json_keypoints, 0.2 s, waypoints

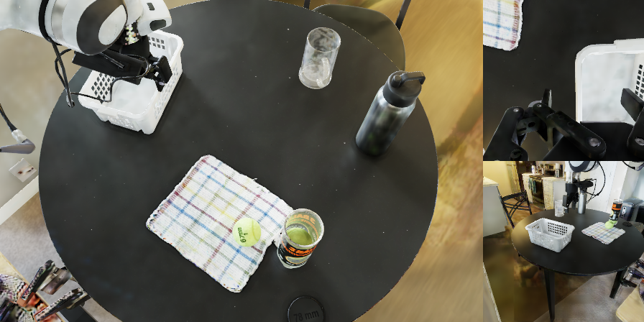R 622 167 210, 0 1 -100, -33 94 1, 87. Camera 332 -373 950, 34 29 -89, 64 -76 0
{"arm": {"points": [622.7, 165.2, 329.6, 640.2, 116.3, 208.9, 604.4, 217.5, 210.4]}}

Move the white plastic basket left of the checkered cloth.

{"arm": {"points": [641.8, 175.2, 328.1, 661.0, 124.8, 208.2, 621.7, 224.8, 208.1]}}
